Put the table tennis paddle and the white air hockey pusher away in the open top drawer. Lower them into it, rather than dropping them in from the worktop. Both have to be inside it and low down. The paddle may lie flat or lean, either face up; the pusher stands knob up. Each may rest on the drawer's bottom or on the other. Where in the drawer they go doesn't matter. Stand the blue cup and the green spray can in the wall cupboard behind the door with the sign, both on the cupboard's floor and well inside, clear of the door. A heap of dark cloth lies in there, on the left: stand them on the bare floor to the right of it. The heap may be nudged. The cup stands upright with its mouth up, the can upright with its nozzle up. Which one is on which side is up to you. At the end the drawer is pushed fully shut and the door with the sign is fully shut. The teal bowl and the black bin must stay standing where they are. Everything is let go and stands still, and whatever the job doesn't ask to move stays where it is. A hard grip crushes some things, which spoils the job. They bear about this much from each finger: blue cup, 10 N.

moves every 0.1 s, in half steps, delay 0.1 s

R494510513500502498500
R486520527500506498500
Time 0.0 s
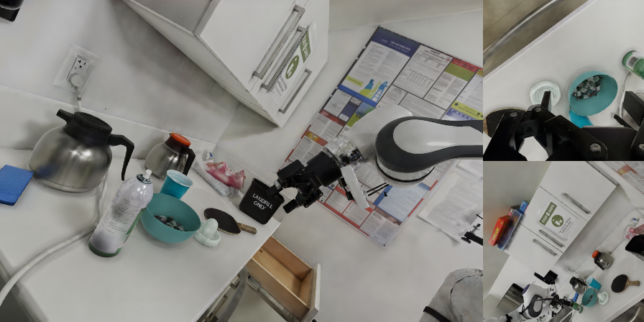C508 R545534386469595504420476445088e657432322

R472544562498522490494
R457562593497540482494
R442584620494554475491
R426598635489564471500
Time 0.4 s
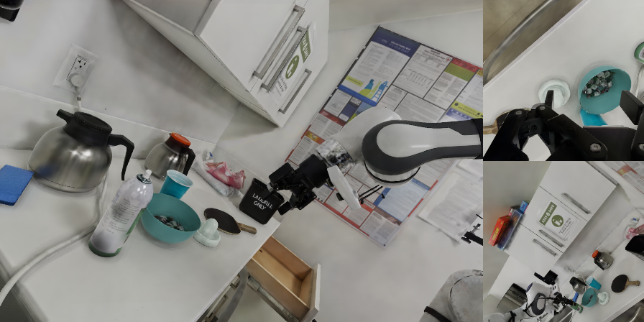C508 R543540395476597509411482458080e647430329

R416612638483568472492
R410620639479570473500
R413626633478568477495
R418628626476564478500
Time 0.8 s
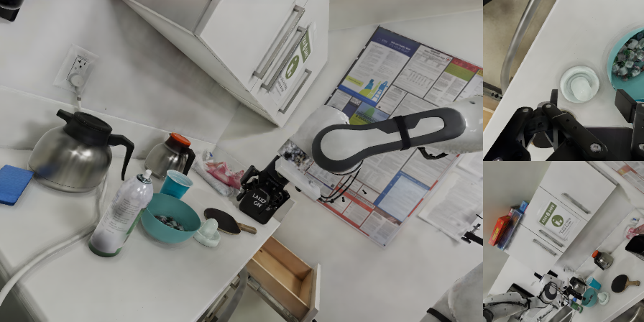C508 R535555413492599508401492492072e625431350

R434622599481546483500
R449614578486530488500
R468590550492516491500
R481566530497508494500
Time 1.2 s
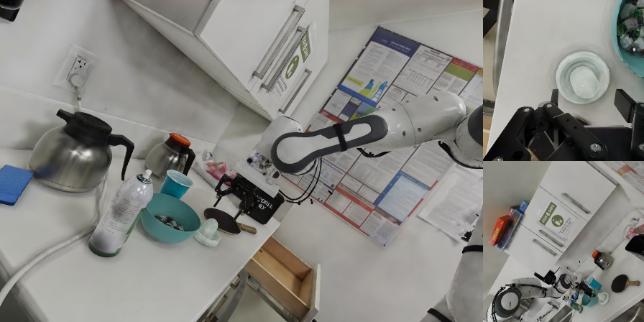C508 R528574425499600500401499511071e611439370

R487532517
R488508512
R490496510
R492492512
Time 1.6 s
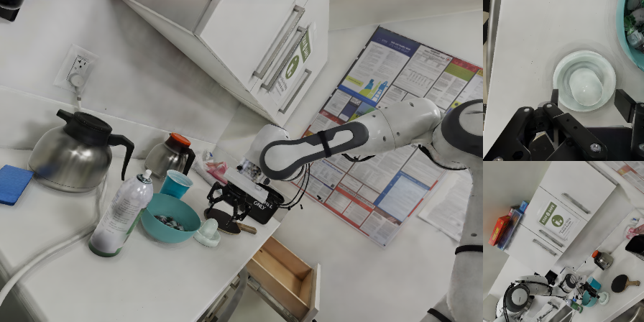C508 R527579426500600498401500512071e607443375

R494494511
R496494511
R497496509
R499498504
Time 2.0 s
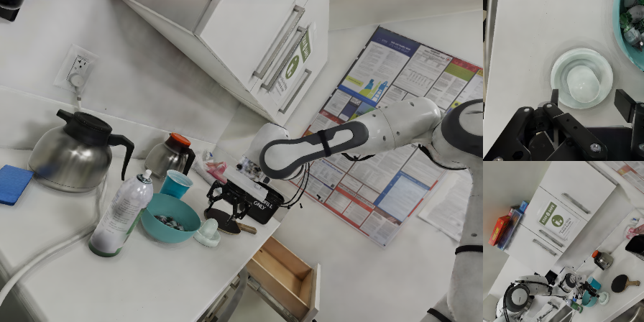C508 R526578427500600500401500512071e607443375

hold
hold
hold
R500514500
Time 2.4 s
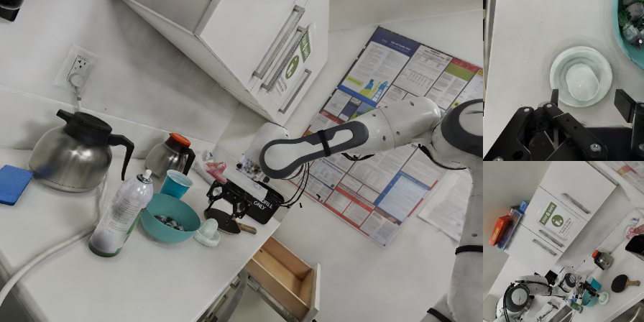C508 R526578427500600500401500513071e606444375

R500528500
R498548500
R496566499
R494564499
R494558501
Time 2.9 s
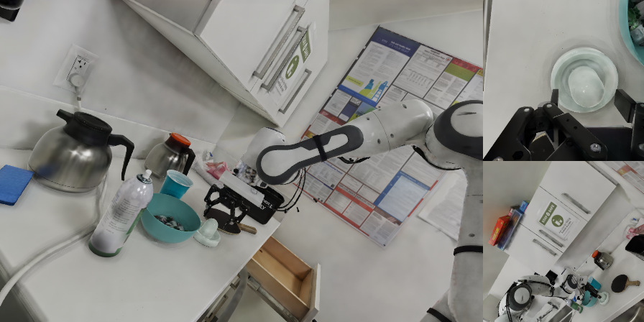C508 R527585427501600500401501513071e605446377

R492536503
R492518503
R492506503500502502491
R494500503500500502491
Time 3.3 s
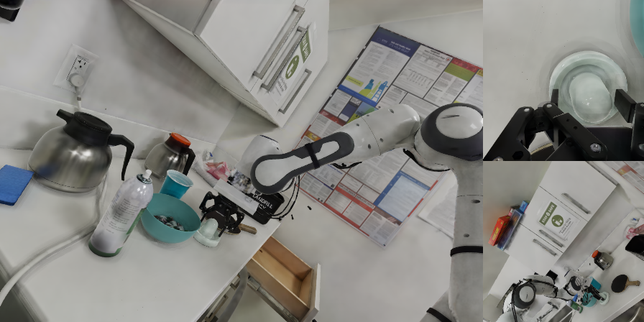C508 R526589427501600500401501513068e602448379

R494500501500500502490
hold
R496500501500500502493
hold
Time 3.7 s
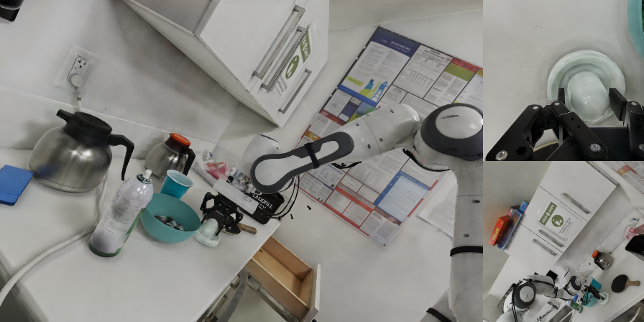C508 R526589427500600500401500513056e602448380

R500502500500500500460
R500502498500500500460
R500486500500500500460
R500468500500500500460
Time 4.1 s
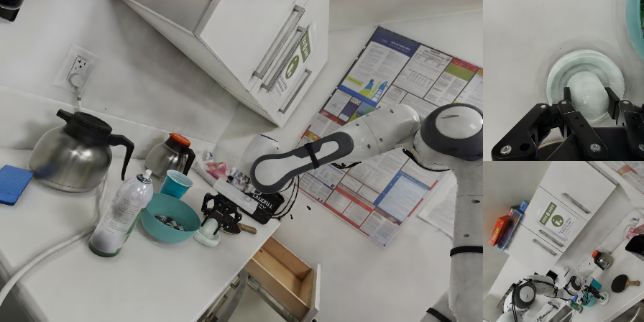C508 R526589427500600500401500513044e602448379

R511444502500500500460
R523420504498500500460
R537420504
R547428502
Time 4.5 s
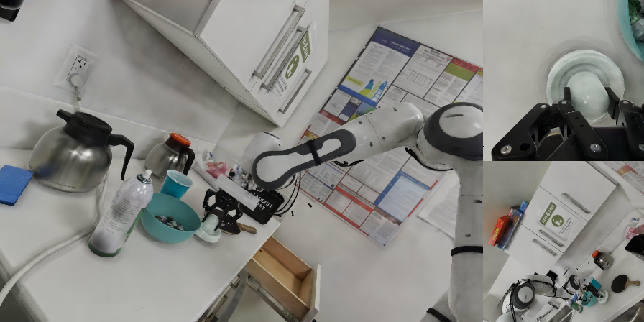C508 R525584429499600502401499514044e604446378

R546448494
R538468485495498497490
R529478481495496497490
R523482478493496497490
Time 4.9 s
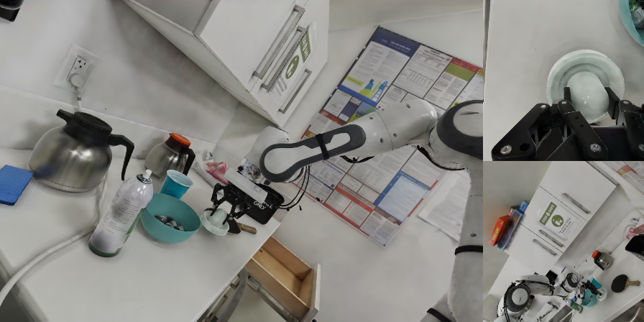C508 R528579431499600502401499515044e607444376

R519482480493496497490
R517482481493496497490
R516482485
R512484490
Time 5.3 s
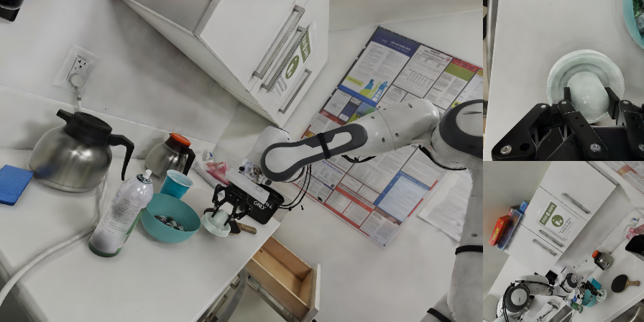C508 R530578429500600500401500513044e608443375

R507490495
R504498497
hold
R498506500
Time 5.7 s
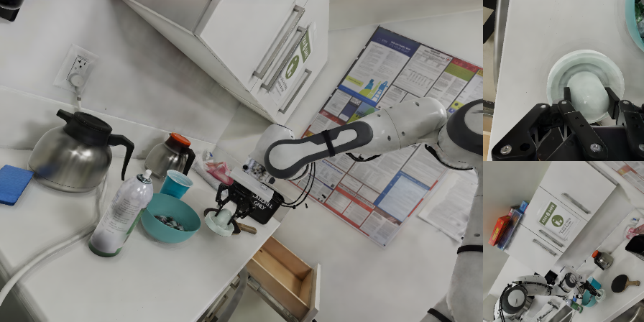C508 R531577429501600499401501513044e609442374

R496504503
R494504503
R494504503
R494504503
R494504503
R494504503
R494504503
R514504512
R534504519
R576502540
R615500557
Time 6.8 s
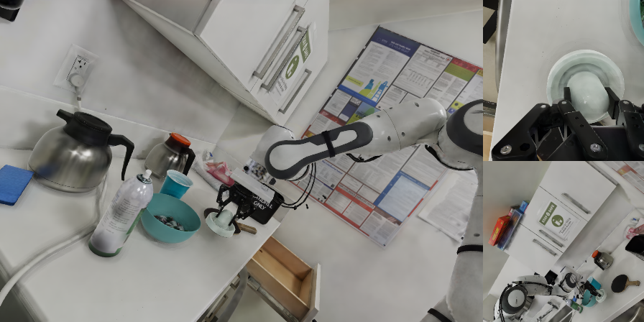C508 R534577430501600498401501513044e611441375

R649494574
R667486583
R671480586507500503490
R671478584507500503490
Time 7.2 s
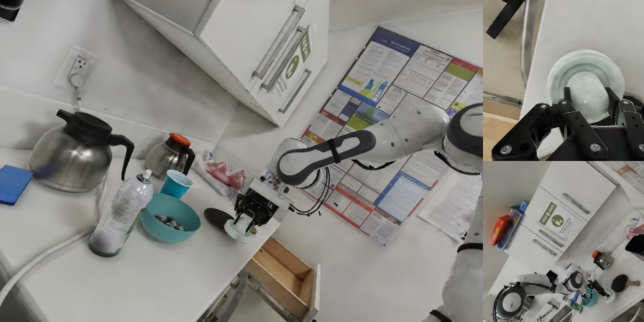C508 R557578444501600497401502513044e617440376

R665480583507500503490
R661480584507500503490
R656486591
R651490596
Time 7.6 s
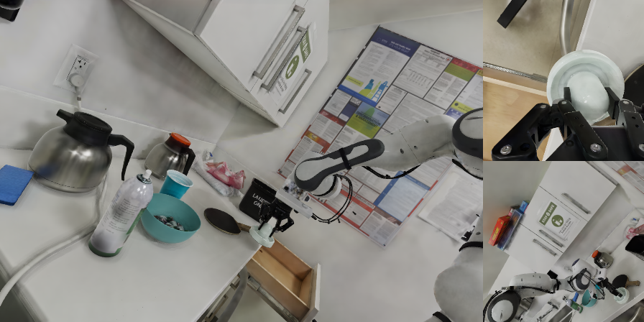C508 R582577458501600498401501514044e625438378

R644500607
R636508619
R624526631
R617542638
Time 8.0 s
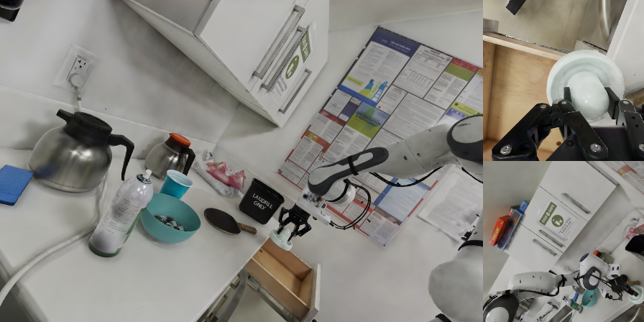C508 R605576474500600500401500515044e630441383

R608558646498500498490
R602568653
R592576659
R585584664
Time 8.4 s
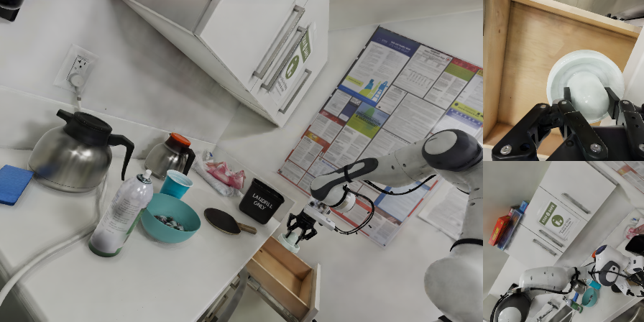C508 R622583493500600500401500515044e634451396

R579596665
R575606664500500498490
R569626652
R563642643
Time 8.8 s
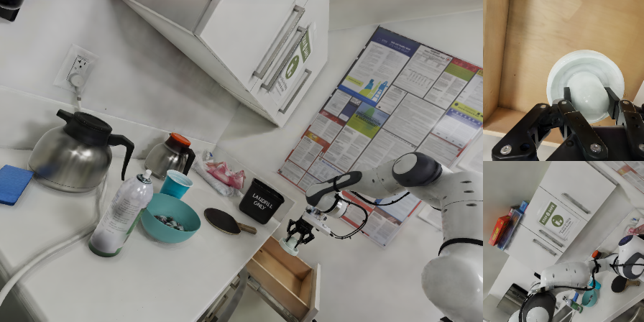C508 R634596514499600500401499516044e637470411

R545652610
R528656582
R513634554
R505610538
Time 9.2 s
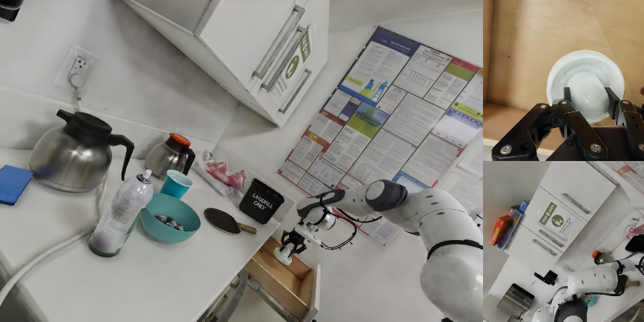C508 R640619525499600499401499517044e640493420

R501578530
R500556526
R502530522
R503514516
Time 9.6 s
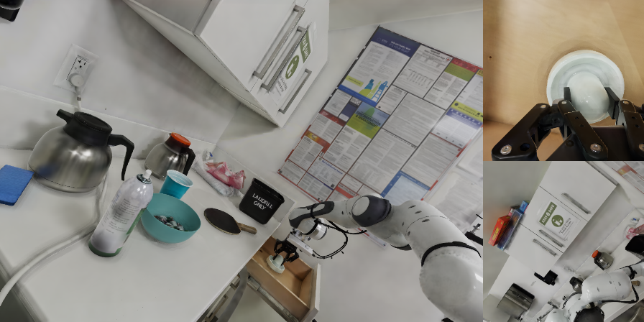C508 R640630527499600500401499517044e640506422

R502502514
R502500510
R503500506
R503502506
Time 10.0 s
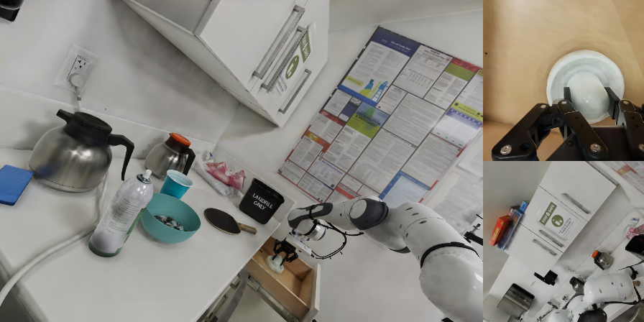C508 R640630528499600500401499516044e640508422

R503502504
hold
hold
hold
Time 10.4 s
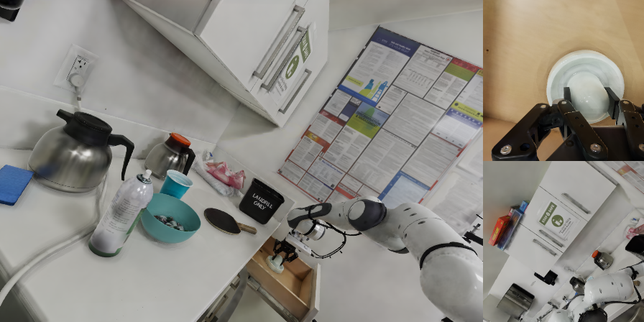C508 R640630528500600500401500515044e639509422

hold
hold
hold
R502500498500502502526
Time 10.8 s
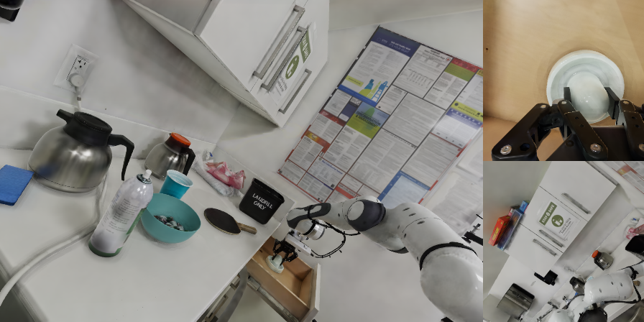C508 R640630528501600500401501515044e639510422

R502500498498502502526
R500500498500500500526
R502500498500500500518
R502480500500500500509
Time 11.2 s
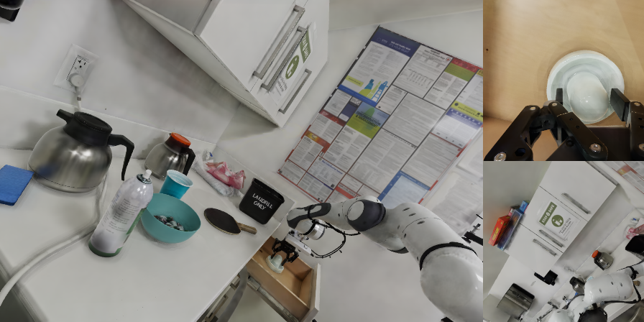C508 R640630528500600500401500515070e639509422

R500458500
R499406494500502500500
R496360489498506500500
R477334447496520501500
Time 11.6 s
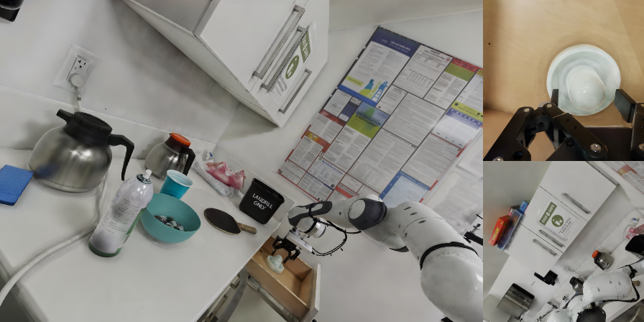C508 R640623531500600502401500515070e638503421

R458326408494536501500
R431352358494548499492
R414378320494554499492
R402408298496558499491
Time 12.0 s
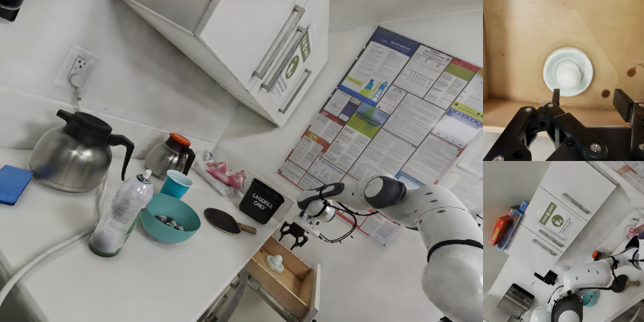C508 R631600524499600501406499533062e634481416

R399434280496560499500
R392448285497562496494
R383446305500562498500
R365436339502562498494
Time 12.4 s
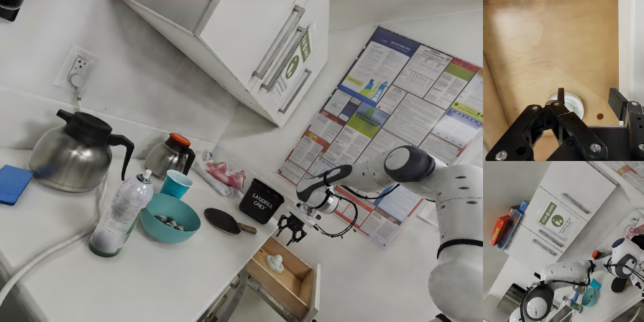C508 R614592499500600498419501559055e624460403

R353432365504560499500
R341432402504560499500
R335436427504562501500
R337454449504556499500
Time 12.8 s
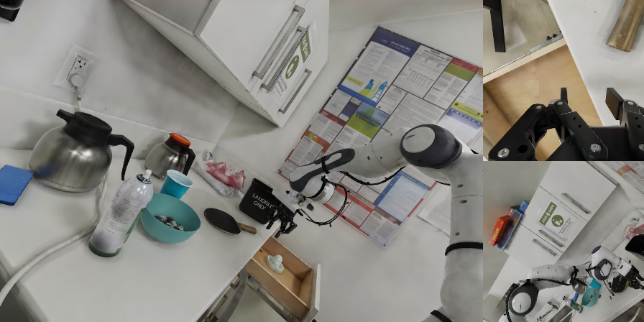C508 R588583485500600499440500580052e615451392

R343470458500550500500
R378506472500534498500
R410536485500522498500
R455560496500514498500
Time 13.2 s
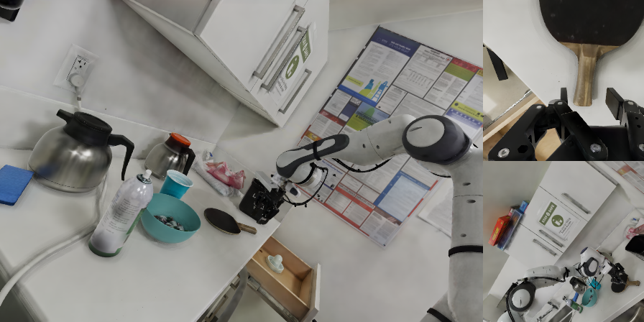C508 R565580479499600500456499590052e608451388

R484570503498510498500
R497554509500506498500
R498532511
R494514511
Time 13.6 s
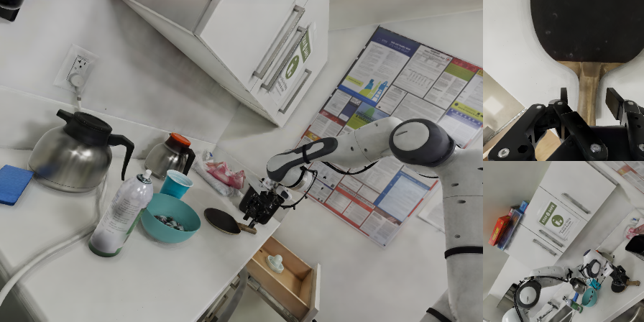C508 R564588478501600498458502591052e604455390

R493502509505504503500
R493500505505504503500
R496502503
R498504498
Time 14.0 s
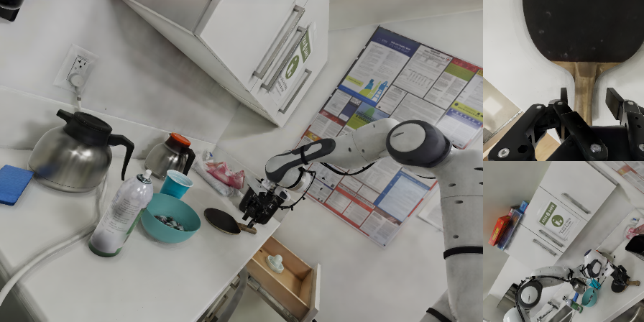C508 R563588480500600500459501591052e604456391

R499504496
R499504494
R499504494
R499502494
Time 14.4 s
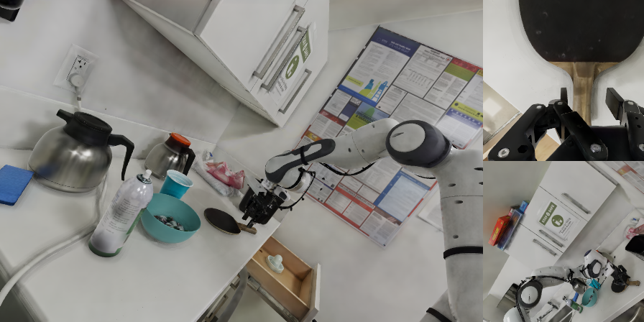C508 R563589480500600500459500591052e604456391

R501500496
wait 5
R504510501500502500500
R509524505
R509536505
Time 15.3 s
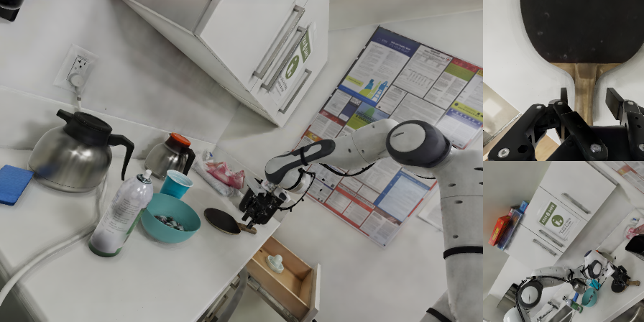C508 R564589479500600500460500591052e604456391

R507546505
R501540506
R499528504
R495516507500500500492
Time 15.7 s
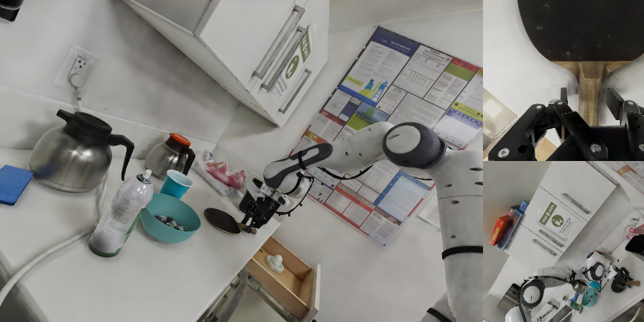C508 R565594479500600500461500592052e604458392

R495508507500500500493
R495506507500500500492
R495506507
R495506509500500500493
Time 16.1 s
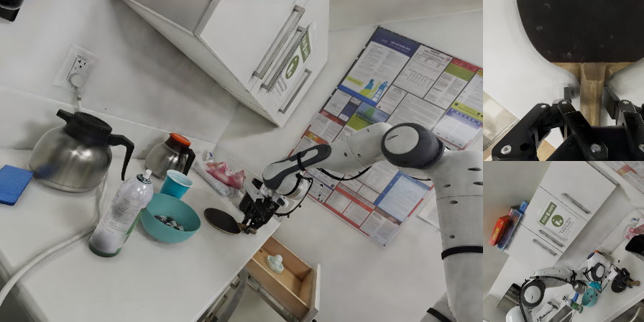C508 R565595479500600500461500592041e603458393

R495504507
R497504507500500500461
R499504504500498498463
R500482502500498498467
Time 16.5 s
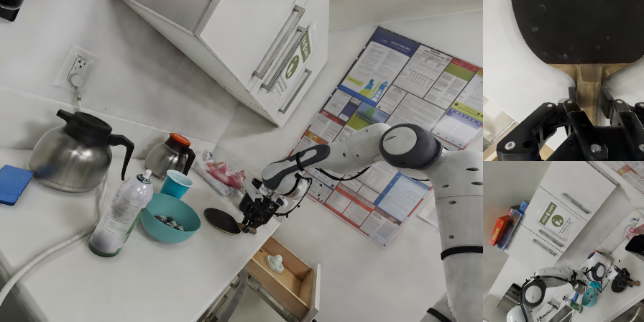C508 R564595480500600500461500592026e603459393

R502462500500498498475
R523444506500498498475
R546428510498498498475
R584424516
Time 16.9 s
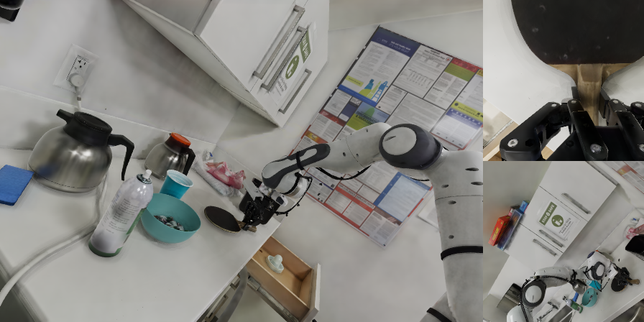C508 R565592482499600501461498592026e604458393

R611424521
R608438516
R592452504
R557466488
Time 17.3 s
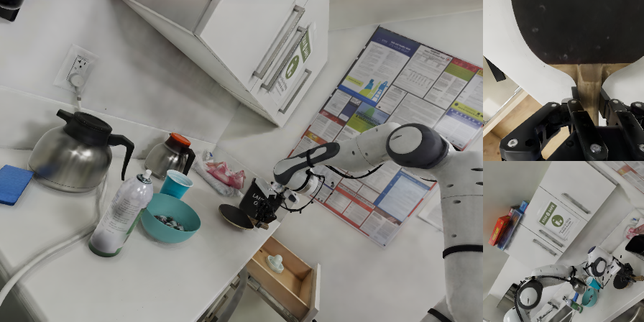C508 R579586489500600502462498592026e608456393

R528474475
R511478470
R507478470
R507476472
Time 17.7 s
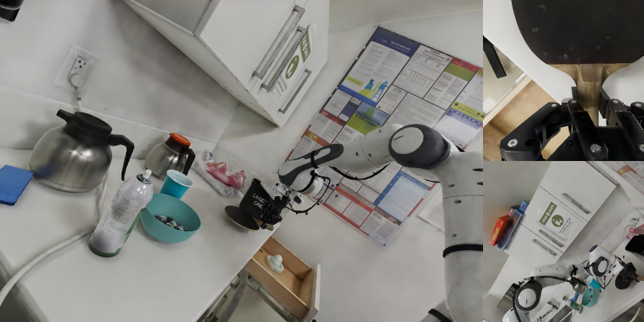C508 R582585490500600501462499592026e610455393

R507476472
R508476476
R507482483
R507490491
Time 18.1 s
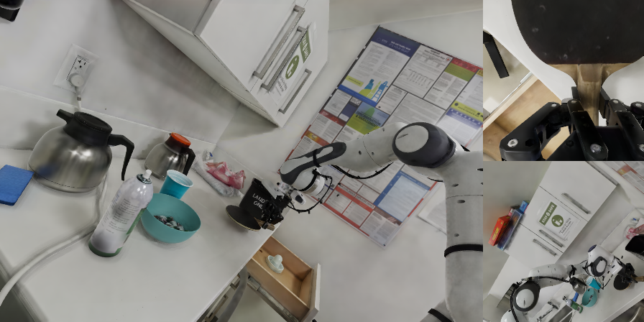C508 R582583487499600499460500592026e611453392

R506498497
R504504501
R503506506
R501506506
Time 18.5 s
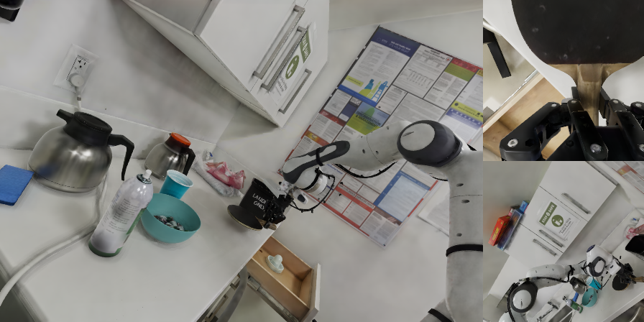C508 R583582485500600499460501592026e612451391

R499504508
R499504506
R499504506
R499504506
R499504506
R497504507
R517498513
R534492521
R581484535502490500490
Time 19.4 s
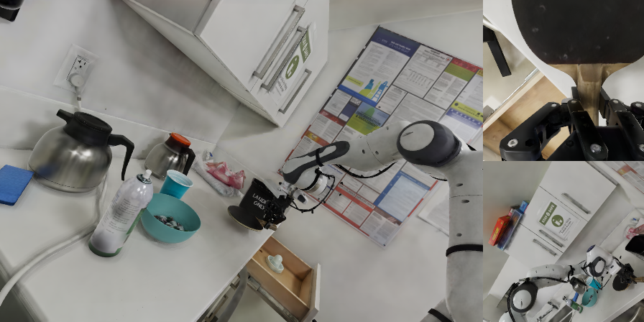C508 R584582486500600499460501592026e613452391

R619478544500480500490
R655482548500472502490
R675486547498468502490
R681498540498464502490
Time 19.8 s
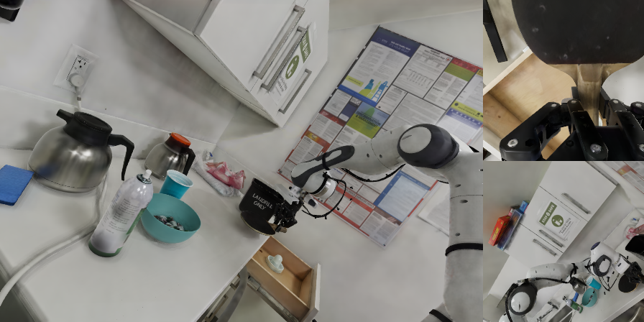C508 R605581494502600501450500587026e618452394

R677510536496464503490
R664538533496462503490
R652566535498462502490
R623608531499462504490
